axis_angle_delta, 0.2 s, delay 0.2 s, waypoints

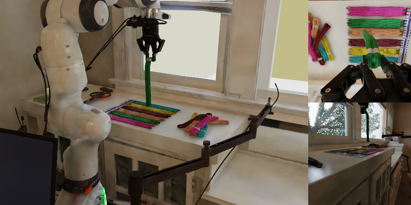R 498 -108 281, -1 -2 -100, 26 97 -2, 31. Camera -790 -459 513, 92 24 -32, 25 -97 1

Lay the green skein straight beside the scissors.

position: 2.0 14.3 -0.9; rotation: 0.35 -0.32 -0.88 1.8; gripper: 0.0
